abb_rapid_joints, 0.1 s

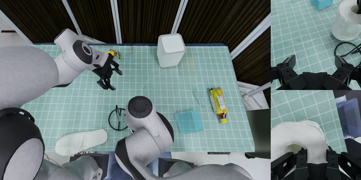R joints 33 -24 18 -167 14 142 97, 219 -6 141, -3 1 -100, -96 27 3, 32. L joints -18 3 15 -137 -44 121 88, 441 109 169, -17 -58 -80, -96 28 0, 85. Camera 122 0 862, 37 2 -93, 6 -100 1
T_ROB_R: MoveAbsJ [32.5,-24.5,17.7,-166.8,14.4,141.6,97.3], vmax, fine, tool0;
T_ROB_R: g_MoveTo 32.4;
T_ROB_L: MoveAbsJ [-17.9,3.1,15.3,-136.6,-43.9,120.6,88.0], vmax, fine, tool0;
T_ROB_L: g_MoveTo 85.0;

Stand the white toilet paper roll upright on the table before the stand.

T_ROB_R: MoveAbsJ [37.1,-29.3,28.2,-168.8,21.4,140.4,120.5], vmax, fine, tool0;
T_ROB_R: g_MoveTo 0.0;
